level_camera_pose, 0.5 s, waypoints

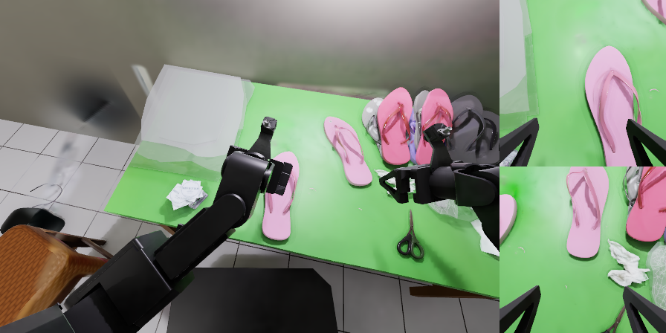R 342 434 219, -15 85 51, 98 4 21, 84. L 33 456 255, 19 83 52, 94 0 -35, 90. Base. Camera 569, 1 87 49, 100 -2 0
R586609305485585551598504521084 L508614314519583552594500465090 B500500500

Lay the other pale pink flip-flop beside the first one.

R579609336469582547582499557085 L490611311522580556593500464090
